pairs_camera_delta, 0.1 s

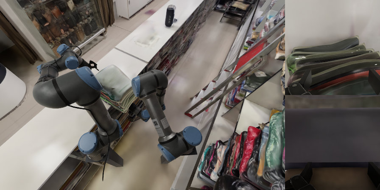R -202 29 1222, -80 -61 2, -55 71 -45, 88. L -396 -168 1104, 39 42 82, 53 -83 17, 87. Camera 1326, 0 -53 -85

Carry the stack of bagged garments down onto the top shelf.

R: position x=+0 y=+0 z=+0 rotation rx=+0.0 ry=+0.0 rz=-0.1 grip=+1 | L: position x=+4 y=-34 z=-48 rotation rx=-2.3 ry=-6.1 rz=+2.1 grip=+1
